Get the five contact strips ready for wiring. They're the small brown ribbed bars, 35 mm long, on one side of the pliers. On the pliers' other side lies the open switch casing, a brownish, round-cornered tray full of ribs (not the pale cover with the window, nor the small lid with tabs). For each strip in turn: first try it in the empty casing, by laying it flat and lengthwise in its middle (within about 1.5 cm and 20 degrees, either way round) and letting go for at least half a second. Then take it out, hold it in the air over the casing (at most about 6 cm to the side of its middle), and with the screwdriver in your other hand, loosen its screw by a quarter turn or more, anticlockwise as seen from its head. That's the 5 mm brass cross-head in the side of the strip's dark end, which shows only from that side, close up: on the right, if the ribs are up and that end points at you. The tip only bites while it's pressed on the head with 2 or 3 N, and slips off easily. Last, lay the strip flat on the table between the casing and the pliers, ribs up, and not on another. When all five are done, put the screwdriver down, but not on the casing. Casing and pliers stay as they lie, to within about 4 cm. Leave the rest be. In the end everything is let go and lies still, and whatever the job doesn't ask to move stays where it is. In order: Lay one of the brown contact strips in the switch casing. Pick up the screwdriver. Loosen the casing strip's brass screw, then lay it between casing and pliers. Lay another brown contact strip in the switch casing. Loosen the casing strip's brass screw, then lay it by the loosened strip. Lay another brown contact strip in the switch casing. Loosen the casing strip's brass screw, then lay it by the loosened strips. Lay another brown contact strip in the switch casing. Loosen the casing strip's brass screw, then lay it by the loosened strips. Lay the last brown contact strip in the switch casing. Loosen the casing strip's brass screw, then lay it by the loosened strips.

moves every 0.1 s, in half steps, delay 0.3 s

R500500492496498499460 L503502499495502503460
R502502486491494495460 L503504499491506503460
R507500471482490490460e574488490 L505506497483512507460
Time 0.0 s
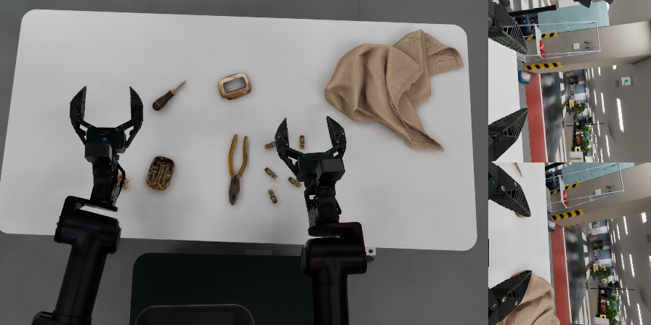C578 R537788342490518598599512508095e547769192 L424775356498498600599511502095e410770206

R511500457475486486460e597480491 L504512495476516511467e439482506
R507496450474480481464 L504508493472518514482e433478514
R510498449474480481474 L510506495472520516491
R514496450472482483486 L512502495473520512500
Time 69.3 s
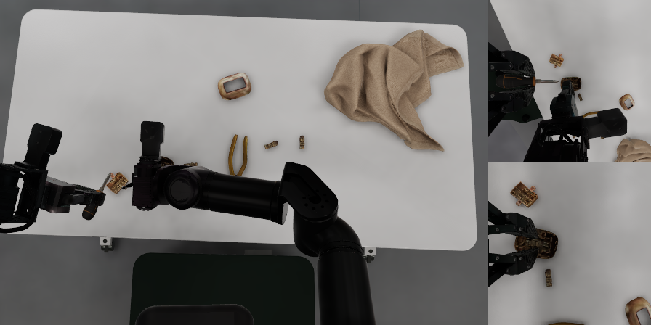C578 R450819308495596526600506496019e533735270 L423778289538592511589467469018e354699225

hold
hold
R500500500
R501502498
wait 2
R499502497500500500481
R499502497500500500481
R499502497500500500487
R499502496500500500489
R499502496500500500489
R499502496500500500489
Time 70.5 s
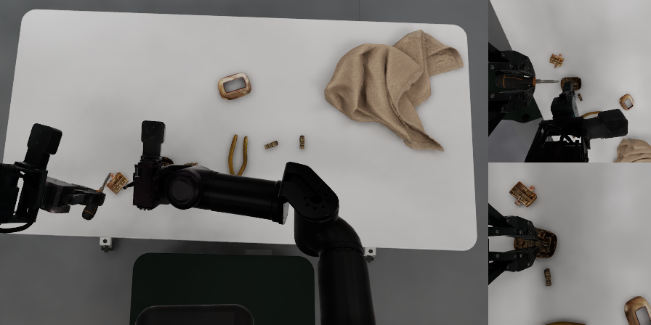C578 R450819308495596526600506496011e533735270 L423778289538592511589467469018e354699225

hold
hold
R501490498
R501478498
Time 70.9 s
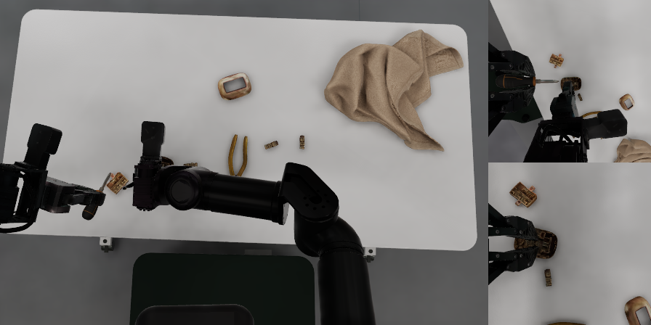C578 R450819308495596526600507496011e533735270 L423778289538592511589467469018e354699225

R498464506507492504490e520478515
R494454511514486509490e536474518
R498460512521478513490
R497466510524474516490
R501470509525474514490
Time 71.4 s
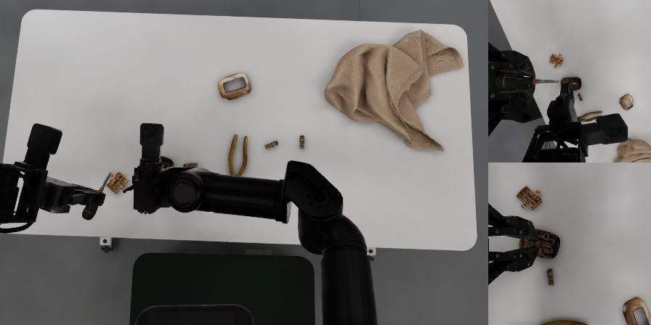C578 R449815307492596528600508500011e536733271 L423778289538592511589467469018e354699225

R498468508524474516490
R498468508524472516490 L500500500501500503490
R500468508523474514490 L502502501501500504490
R499468510523474514490 L508502502503502509490
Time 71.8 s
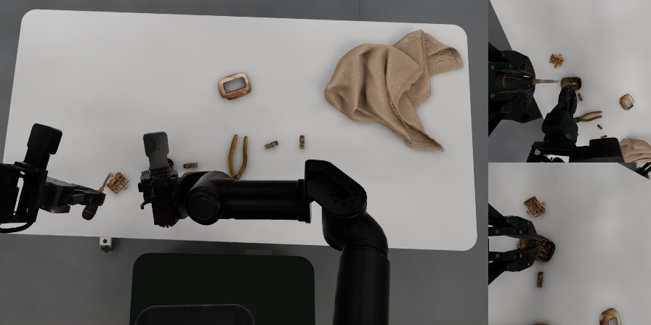C578 R448810308476588540596517521011e547731272 L423778289538592511589467469018e354699225

R497466510524472516490e552498489 L511502506506504514490
R499468510524474516490e550500487 L516500503507506517490
R497470510522476515490 L515500505509506519490
R496468511524474516490 L516500503509506519490
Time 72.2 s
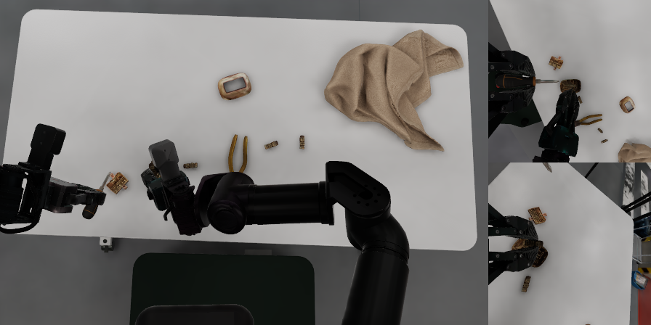C578 R447804309457577547587522543012e557729271 L423778290533593513591472468018e354699226

R498466514524474516490 L516500503507504519490
R498468514524474516490 L516502503507504519490
R496468513524474516490 L516502503507506519490
R498470514525476514490 L516502503507506519490
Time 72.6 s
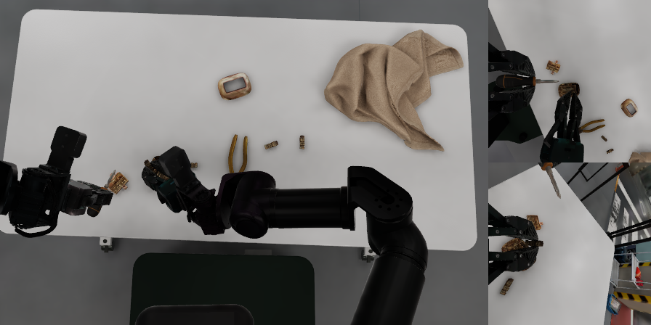C578 R446799309441565549576523561012e565729269 L425778291522596517592485465018e356698230

R499468516525476514490 L515500505509504519490
R495468515525476514490 L516500503508504521490
R497468518525476514490 L516500501506506521490
R495470515522476515490 L515502505505506516490
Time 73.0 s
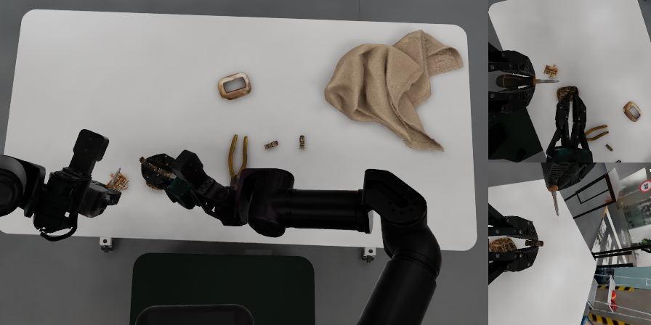C578 R444794310425549545559519578011e571727267 L427779292510597521592499462018e358698237

R497474516521478513490e505514491 L512502508505504512490
R500482515514486509490e502512492 L508502507503502509490
R500482515510492507490 L506502508
R496482511509494505490 L505504510
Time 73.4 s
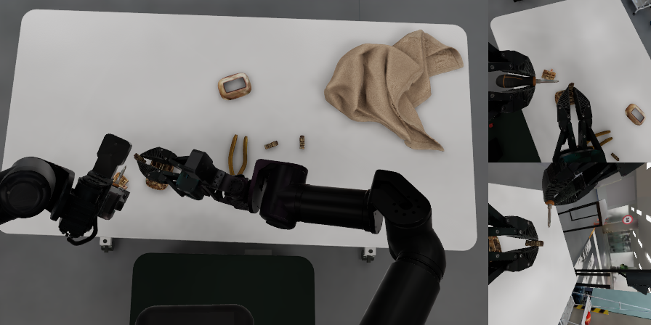C578 R442787312412533535541511591011e573727266 L430779293497596526591513460018e362698245

R495484509509494505490 L505504512
R494482506508492507490 L505504510
R496488507505496504490 L505502510e508484513
R498490508 L503502509e508482513
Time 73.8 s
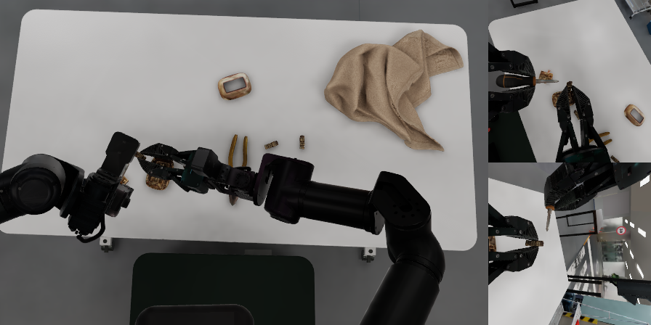C578 R442786313408527530533506594011e573729265 L432779295494596528590517459018e364698249

R494488505 L500500508
R494488505
R494488505
R497490503
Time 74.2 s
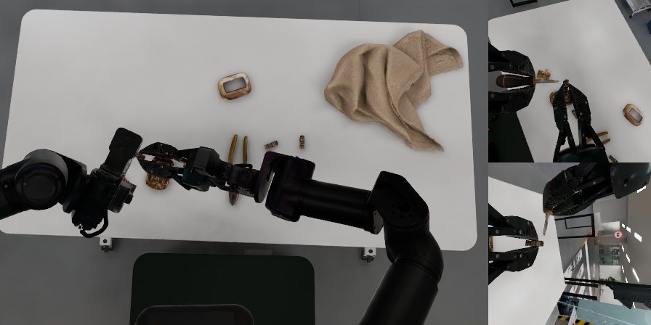C578 R442785313407524528529504595011e573730264 L433780297494596528590517459018e366696251

R499494502
hold
hold
hold
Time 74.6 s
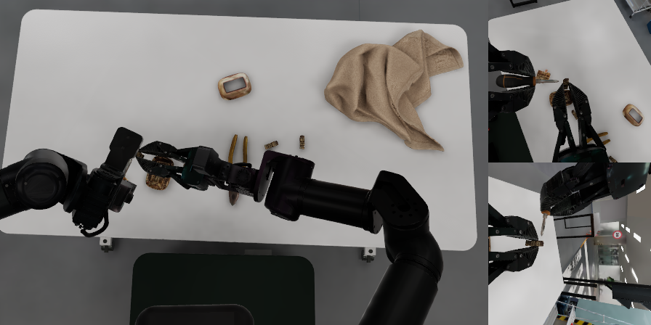C578 R442784313407523528529503596011e573730265 L433780297494596528590517459018e366696251

hold
L497496501
L497494503
L498494508
L500496508
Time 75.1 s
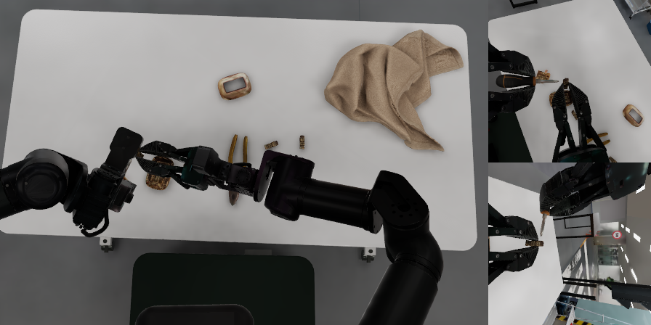C578 R442783314407523528529503596011e573730265 L433780298494596528590518459018e366696251

L502498507
L505498506
L505500506e505484506
L503500505e505482506
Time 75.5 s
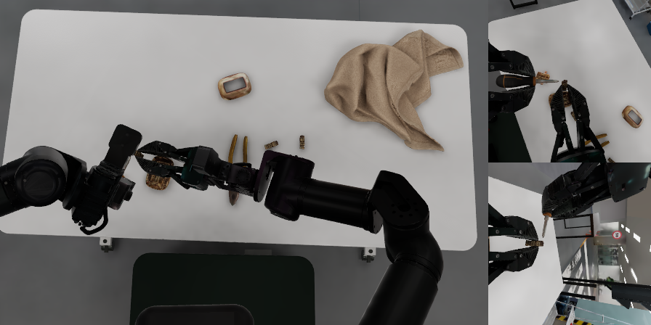C578 R442783314407523528529503596011e573730265 L432779299493596528590518459018e366695252

L499500504
L501500504
L503500503
L501500503
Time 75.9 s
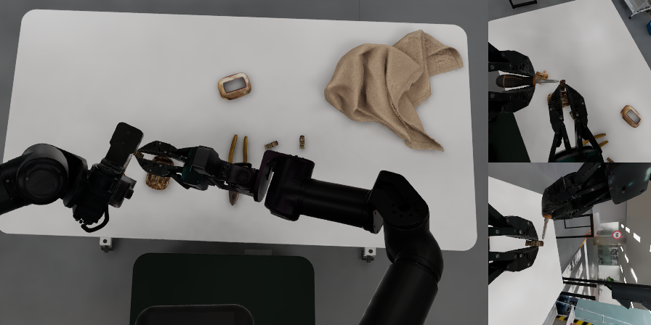C578 R442783314407523528529503596011e573730265 L433779300493596528590518459018e367693252

L503500503
L503500505
L503502505
L503502505
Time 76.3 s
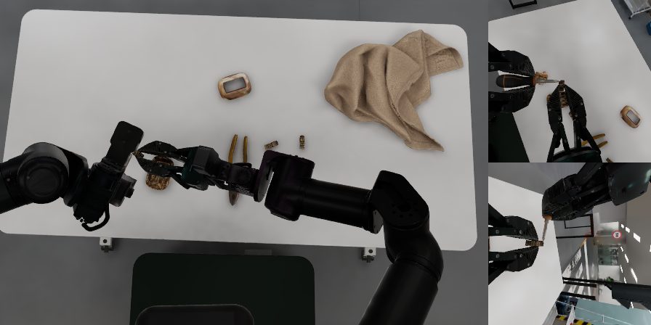C578 R442783314407523528529503596011e573730265 L433779300493596528590518459018e367693253

R497500497 L503502505e506486506
R497500497 L503500505e505484506
R497498495 L500498506
R497498495 L501498504
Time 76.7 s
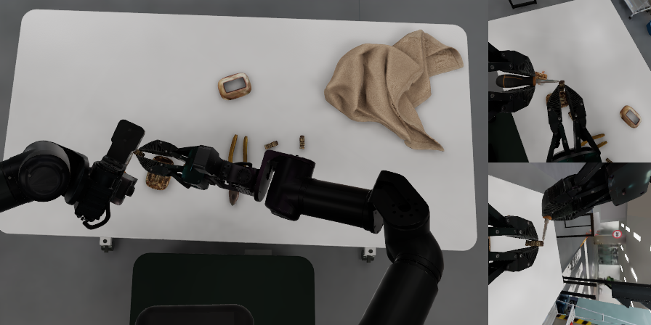C578 R442784314407523529530503595011e573730265 L433779301493596528590518459018e368693253

R497500495 L501498504
R497500495 L501498504
R497500497 L501498504
R497500497 L501498504
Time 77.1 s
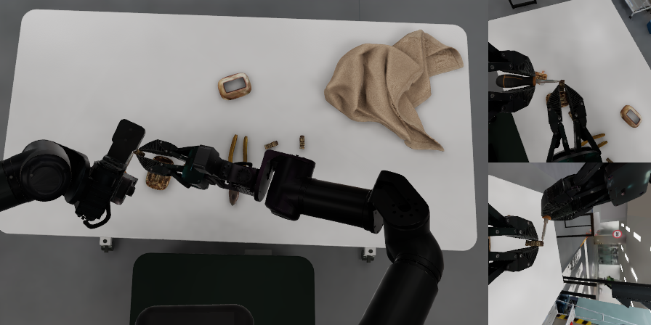C578 R442784314407523529530503595011e573730265 L434780301494596527589518459018e368691254

R497500497 L501498504
R497500495 L501500504
R497500495
R497500495
R497500495
R497500495
R497500495
R497500495
R497500495 L501500503499500496490
R497500495 L501500503496498486490
R497498495 L501500503494496479490
R497498497 L501498503491494474490
R495498494 L501498503489492469490
R495498494 L501498503487492467490
R495498494 L501498504487492467490
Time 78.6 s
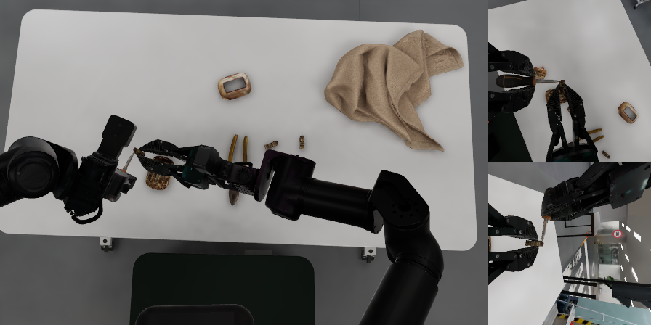C578 R442784314407523529530503595011e573730265 L434780301501597524591509459018e366692251

R495498494 L501498504487492467490
R495498494 L501498503488492465490
R495498494 L501498503488492465490
R495496494 L501496503486492466490
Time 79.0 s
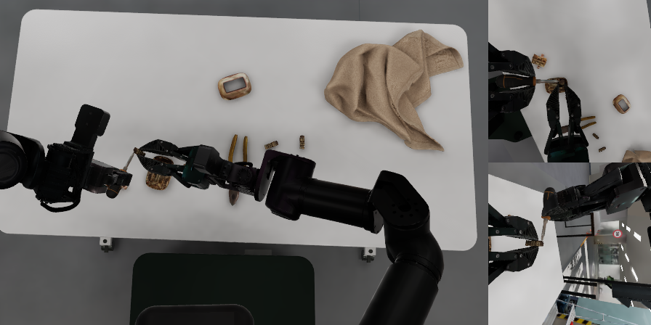C578 R442784315407523529530503595011e573730265 L434780301525596515592481465018e362694244

R495498494 L501496504486492466490
R495498494 L501498504488492465490
R495498494 L501498504488490465490
R495498494 L503498505486490466490
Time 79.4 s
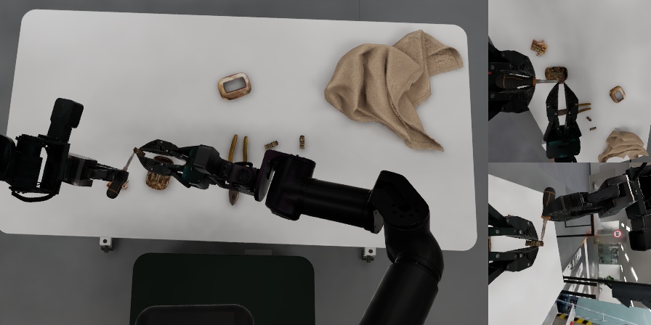C578 R442784315407523529530503595011e573730265 L435780301545589508586459471018e359696240

R495498494 L501498504486492466490
R495500494 L501498504487492467490
R495500494 L501498504487492467490
R497500495 L501500504486492466490
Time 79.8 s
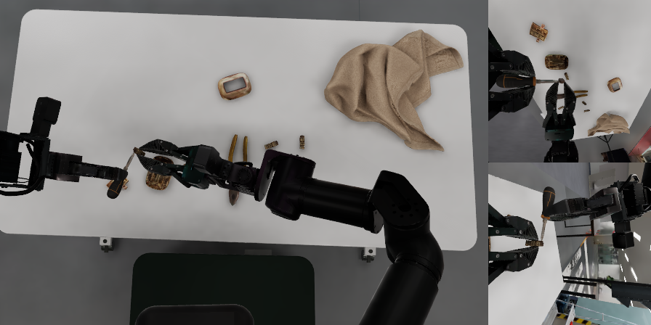C578 R442784315407523529530502595011e573730265 L435780300568573502572433481018e359699238

R498502493 L501500504486492466490
R498502493 L501502504487492467490e511532512
R498502493 L501502504487490467490e512536514
R497502495 L500502506486490466490
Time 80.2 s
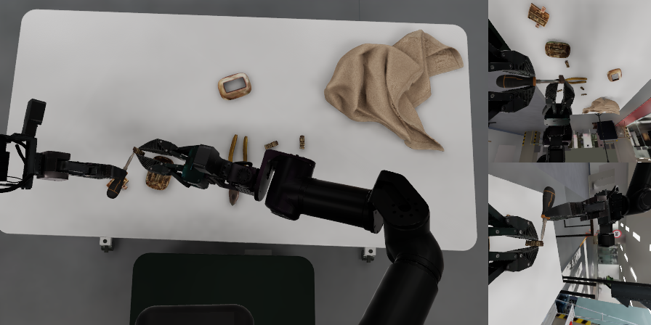C578 R442783315407523529530502595011e573730265 L435779300584554499554416492018e360703240

R497502495 L500502506486492466490
R497504495 L500502506487492467490
R497504495 L500502506487492467490
R498504493 L500502506487492467490
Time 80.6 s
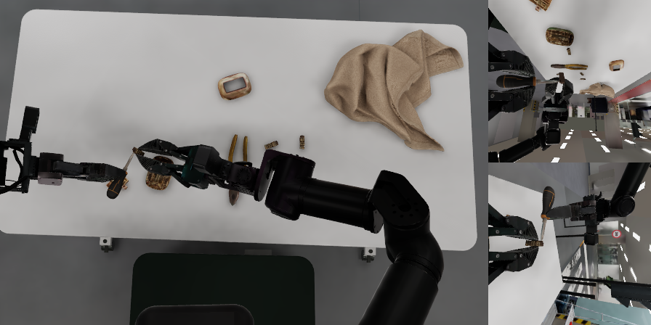C578 R442783315407523529530503595011e573730265 L436779300594534499534406502018e362708243

R500504494 L500504506487492469490
R498504493 L498504506488492471490
R498504493 L498504506492492479490
R498504493 L498502506494494486490
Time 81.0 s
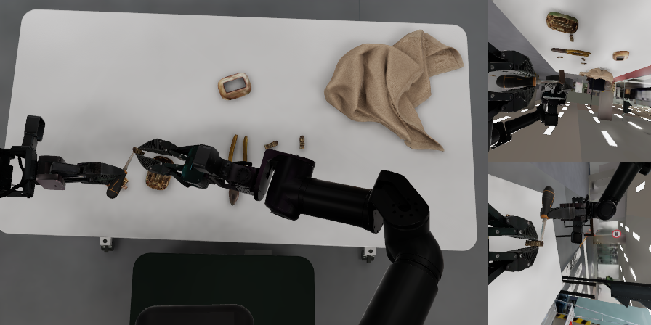C578 R442783315407523529530502595011e573730265 L436779300600507501507401513018e368716249

R498502493 L498500506497496491490
R498502493 L498500506497498495490
R498502493 L499500504
R496502492 L499500504
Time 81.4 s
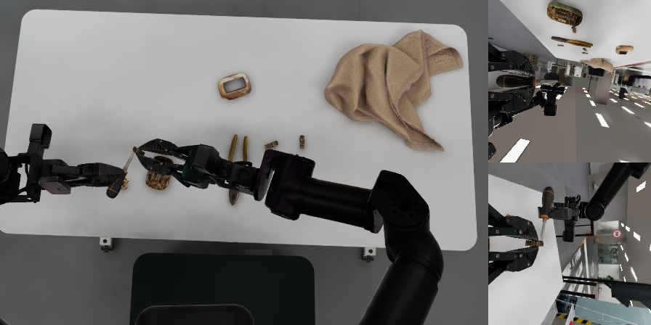C578 R442783315407523529530502595011e573730265 L436779301600493504492402519018e372721251

R497502491
R497502491
R497502491
R497502491
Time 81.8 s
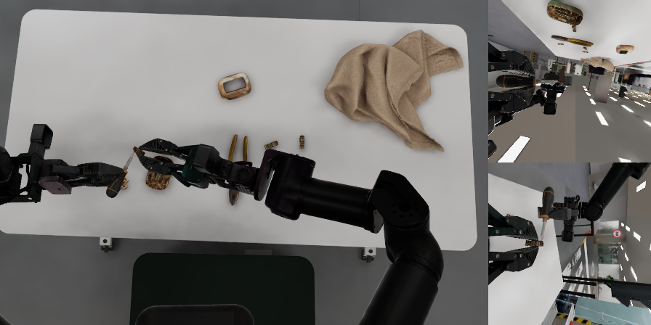C578 R442783315407523529530502595011e573730265 L436779301600492505491402520018e373722252

R497502491
R497502491
R497502491
R497502491
R497502491
R497502491
R497502491
R497502491 L497498497
R497502491 L495496490
R498502493 L489494476
R503504497499500497490 L484492465
R516518503498498485490 L485492468499498502490
R529526509499496477490 L488496473
R540528513499494468490 L489494482501500504490
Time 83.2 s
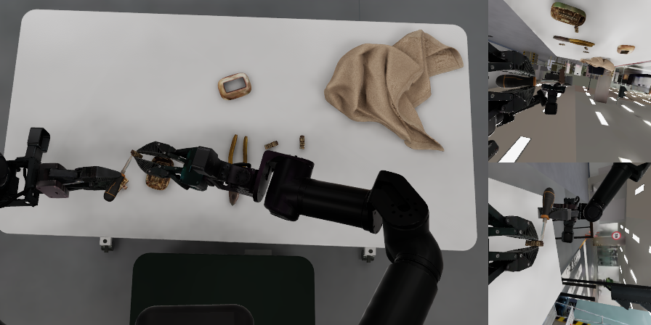C578 R441783312406523527528503596011e573729265 L434778298600492505491402519018e370721249

R544536507499492464490 L489496488
R544532507499492464490 L490494491501500504490
R544534507499492462490 L491494489500502506490
R540534506499490462490 L488494490500502506490
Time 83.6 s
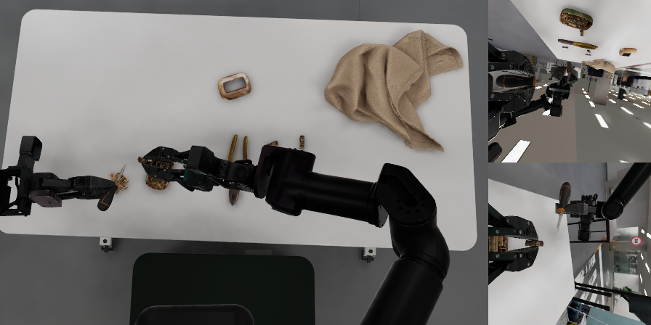C578 R445789310411540521523501597011e574723268 L431778293600495505494402518018e366718244

R536532505499490462490 L490494491501500504490
R537532508499492462490e473468521 L489496488501500504490
R537532508499490464490e467472519 L489496488500500506490
R533530508499490464490 L490496491500500506490
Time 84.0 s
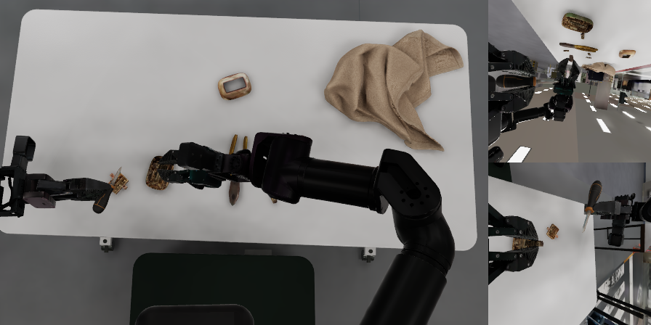C578 R453798309423563512514498599011e572713272 L429777292600500504499401517018e364716242

R536532511499492462490 L490494491501500504490
R533532508499492462490 L491494489501500504490
R536534507499492464490 L489494488500500506490
R532534506500490466490 L489496488
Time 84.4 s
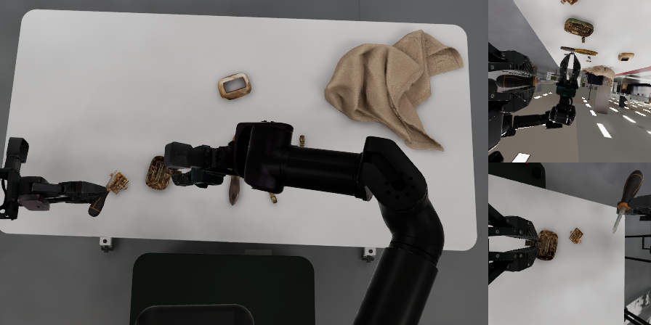C578 R459804307440580505506498600011e565708276 L427777290600504504503401516018e362714240

R529532509501492469490 L490496491499502504490
R519522512502496480490e463510503 L496496492
R510518514501500490490e485522500 L495496494499500502490
R508520509500502494490 L496498492499500502490
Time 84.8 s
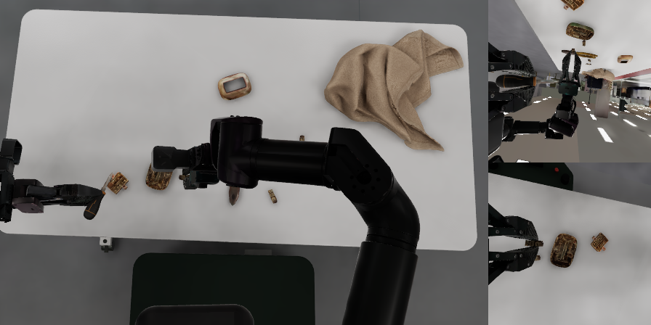C578 R466813305464593499496500600011e552703280 L425777288600509504508401514018e360712237

R506518508 L496496492499500502490
R507516511501502496490 L498496493
R509516511 L495498494499500502490
R507508511e501520496 L497498495
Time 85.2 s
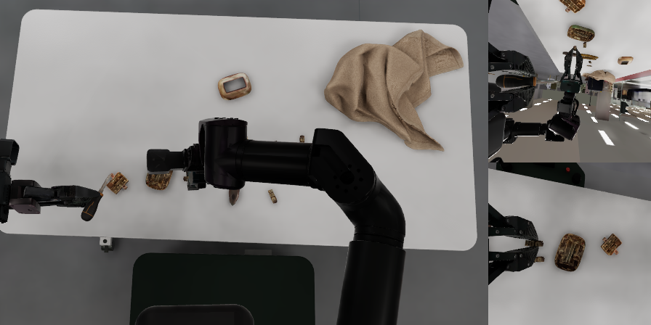C578 R468817305472596498493500600011e547706280 L424777288599511503510401514018e359711236

R507508511e506522495 L497498495
R503510509 L498498493499500502490
R505512510 L498498493
R507506513 L499496496
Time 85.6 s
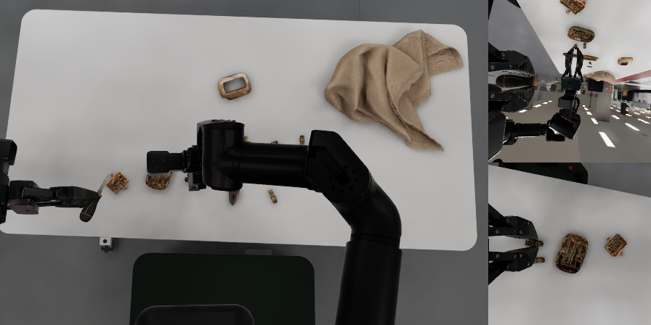C578 R468820305474596498492500600011e546708280 L423776287599512503511402513018e359710235

R507504511 L501496496
R507504511 L501496496
R507504511 L499498497
R507502511
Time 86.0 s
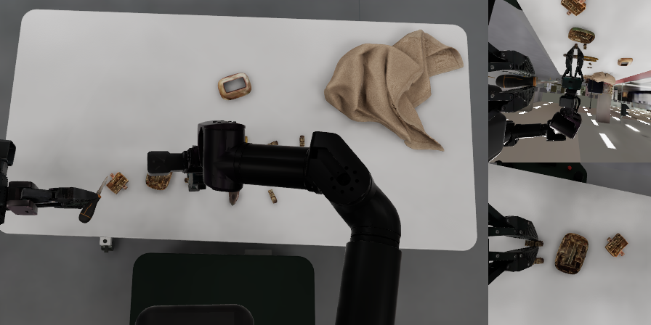C578 R468821305473596498493500600011e546710280 L423776287599513503513402513018e358710234

R507502511
R508502509
R508502509
R508502509
R508502509
R508502509
R508502509
R508502507
R508502507501502498514 L500500500501500503490
R508502507501502498510
R506502506501502498507 L502500501502502507490
L502502501505502512490
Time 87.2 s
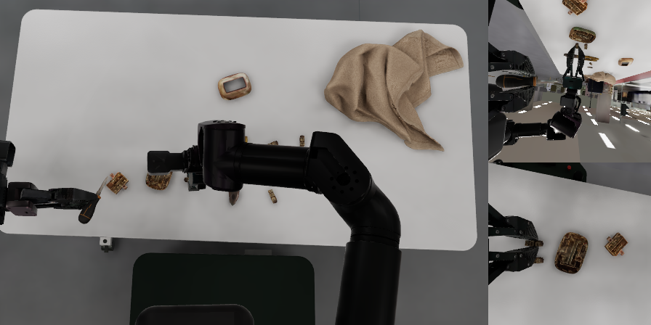C578 R468821305473596498493500600012e546710280 L423776286599513503513402514018e358709234

R499488502500500500505 L501498504507502513490
R500478500500500500505e509502499 L501500503506502514490
R509464505500508500500e524502497 L503498503506502514490
R517460505499518502500 L501498503507502513490
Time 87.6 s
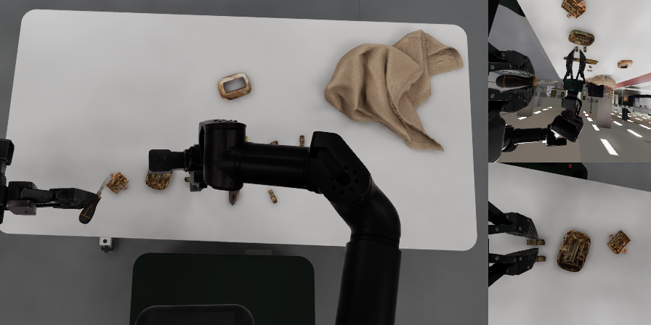C578 R469821306474597498494500600020e546710280 L423776286598519502518402511018e357708232

R532472512499528502500 L501498503507504513490
R545486516499534502500 L502498501507504513490
R553494519499538504500 L501498503507502513490
R553494517499538504500 L499500502504502514490
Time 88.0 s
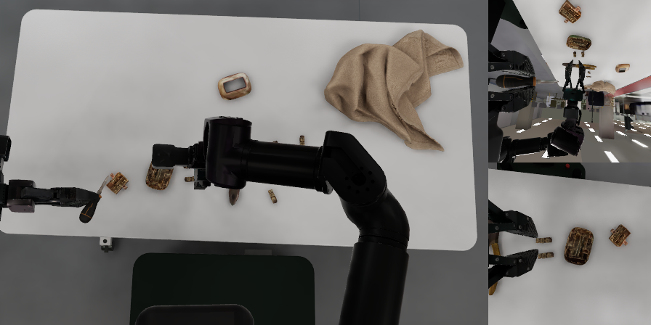C578 R474816308475597501503500600024e551710279 L423777287596528502528404507018e356706230

R553496517499538502500 L501498503504502514490
R551496518499538502500 L503498503507502513490
R551494518499540502500e541532475 L501498503507504513490
R554494521499540502500e542532473 L501498503507504513490
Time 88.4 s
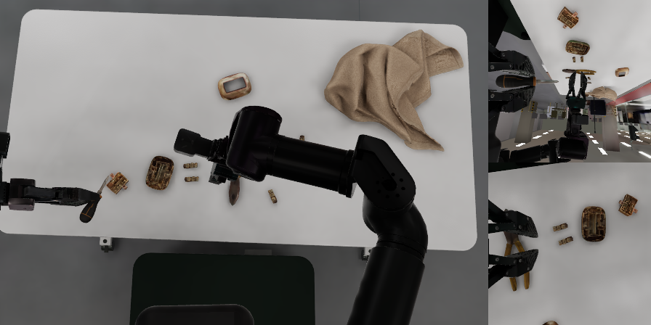C578 R484815311476597507527499596024e560713277 L423777287593536501536407504018e356705229

R551496518499540504500 L501498503507502513490
R554496521499540504500 L500500500506502514490
R554496521499540502500 L499500502506502514490
R555496524501540503500 L501498503507502513490
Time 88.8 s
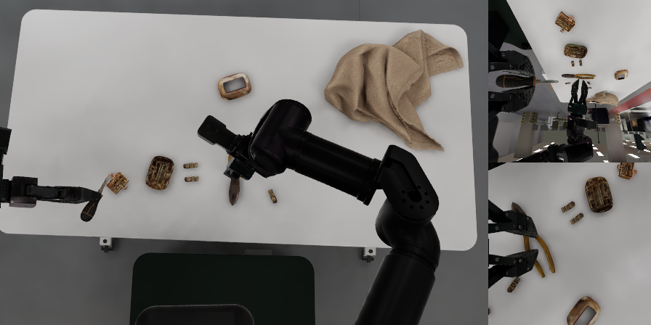C578 R497815315480597515556499583024e569719271 L423777288589545501545411499018e355703227

R554496521501540503500 L501498503507502513490
R559498521499540502500 L501498503506504514490
R556496522499538502500 L501498503506504514490
R558496522499540502500 L501498503507502513490
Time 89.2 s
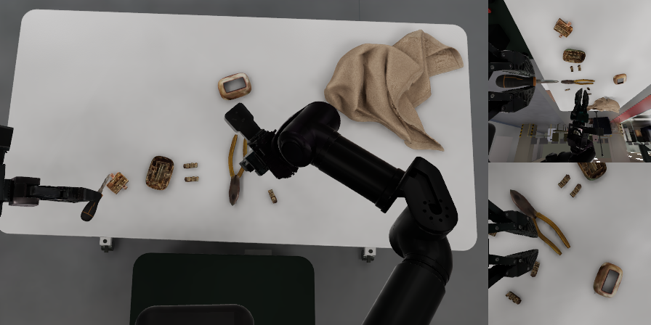C578 R509815319484597520577499564024e576722267 L423777288584554501554416495018e354702225

R558496522501540503500 L500500500507502513490
R558498522502540501500e525516472 L499500502506502514490
R553498519500536500500e520516475 L501498503505502512490
R541496515499532504500 L501498503505502510490
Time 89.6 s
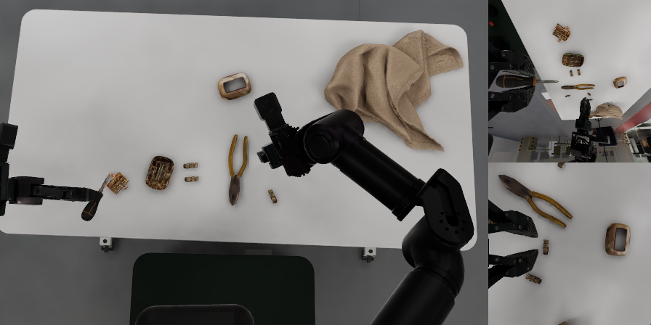C578 R519815322489597523590500543024e582723262 L423777288579561502561421491018e354701224

R535496515501526503500 L499500502503502509490
R529496513502520501500 L499500502504502508490
R520496509499516502500 L499500502503502505490
R516494509499514502500 L501500503503502505490
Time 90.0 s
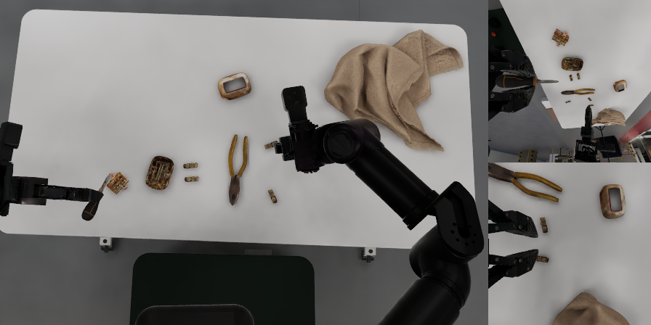C578 R531815326496597525599499516024e586726257 L423777288574568503567427488018e354700223

R515496511502512501500
R512496508502510501500 L502500501503500505490
R511496506501508503500
R508494507501508503500
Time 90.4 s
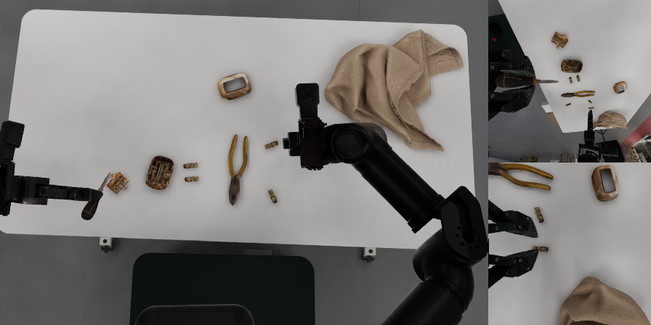C578 R536815328499597525600499505024e588726256 L423777289571570503570430486018e354700223

R508494507501510503500 L499500502503500503490
R502496507499506502500
R499496504
R496494505
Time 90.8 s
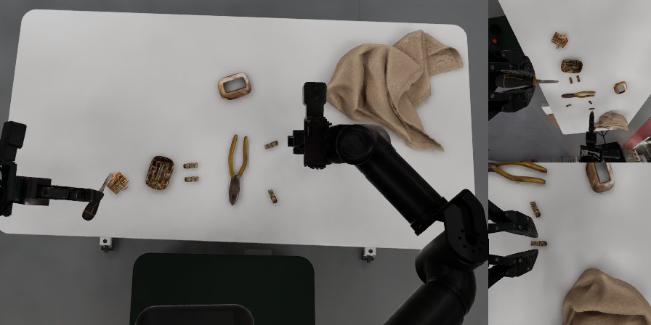C578 R539815328501597526600499500024e589726255 L423778288570571503571431485018e354700223

R494494505
R494494505
R494494505
R494494505
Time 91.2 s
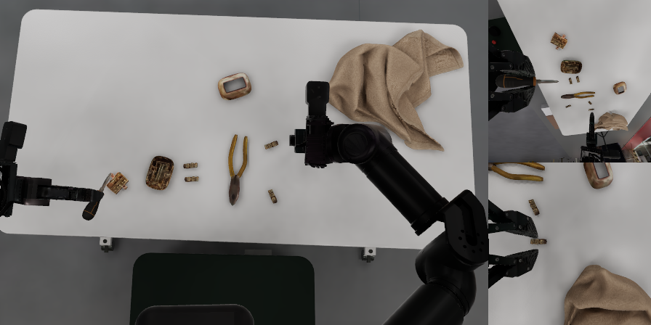C578 R540815328501597525600500497024e589726255 L423778289569572504572432485018e354700222

R495496503
hold
hold
hold
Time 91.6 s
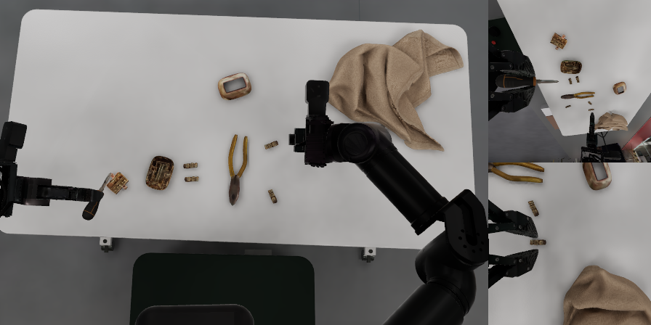C578 R539815329501597525600500497024e589726255 L423778289569572504572432484018e354700222

R500506500 L500500500499500502490
R500512500
R501526498501498498500 L500500500501502504490
R501536496 L500500500502502507490
R502534494 L503498499502502507490
R503526497 L503500499502502507490
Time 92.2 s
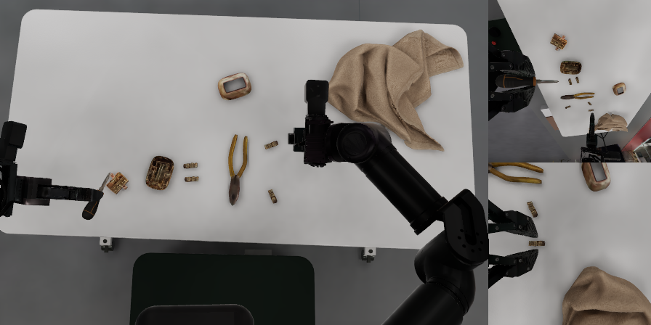C578 R539815329500597526600501497024e588727255 L423777289569573504572433485018e354700222

R503516499 L500500500504502508490
R501510496 L500500500504502508490
R503506499500498500476 L500498500502502507490
R503504499500498500476 L500500500502502507490
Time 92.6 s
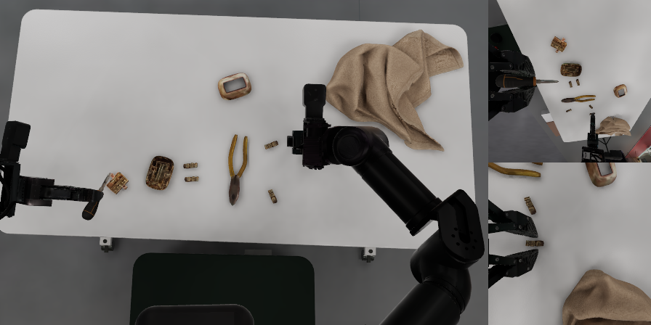C578 R539821329501597526600500498024e587728255 L423778289565576505576437482018e354700222

R505504497500500500484 L502500501504502508490
R503504497498500499490 L502500501504502508490
R503490497498500499490 L500498500502502507490
R503478497500500500490 L500500500502500507490
